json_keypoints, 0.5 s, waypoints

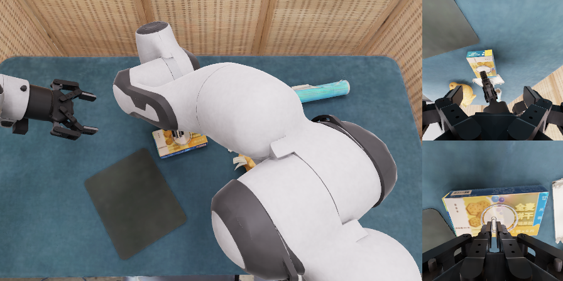R 505 91 64, -32 -10 -94, 30 -95 0, 7. L 491 289 191, 16 -69 -70, 97 23 0, 85. Camera 167 -16 874, 36 1 -93, 4 -100 1
{"right": {"points": [544.2, 102.4, 176.8, 501.5, 103.4, 63.8, 509.5, 77.9, 63.7]}, "left": {"points": [471.2, 372.6, 274.9, 541.8, 301.4, 190.6, 439.6, 277.6, 190.5]}}

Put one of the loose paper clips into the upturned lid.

{"right": {"points": [540.5, 100.0, 176.6, 497.7, 100.2, 63.7, 505.9, 75.1, 63.7]}, "left": {"points": [471.2, 372.7, 275.1, 541.8, 301.5, 190.9, 439.5, 277.7, 190.7]}}
